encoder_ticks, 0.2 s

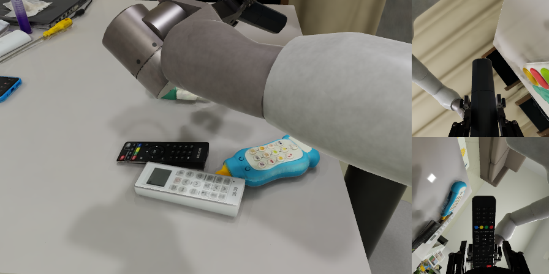R joints 99 45 -124 -89 -80 -33 -64, 319 -30 186, -41 86 -32, -57 4 82, 55. L joints -55 48 68 -86 103 -50 66, 330 34 189, -35 -91 -20, 57 -3 -82, 40. Camera 339 627 417, 6 -77 -64, -100 -8 1
3172,2558,639,1033,1138,1669,1318,55,1417,2596,2820,1065,3223,1475,2802,40

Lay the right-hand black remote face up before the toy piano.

3172,2557,640,1033,1138,1669,1316,56,1417,2598,2816,1061,3218,1473,2799,0
